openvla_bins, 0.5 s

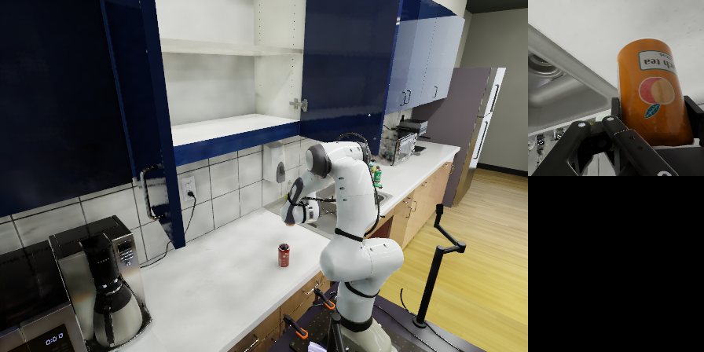R 145 214 1504, -14 49 86, -98 8 -21, 58. Camera 888, 0 -93 -37

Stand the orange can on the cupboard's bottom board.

114 77 72 129 122 126 50
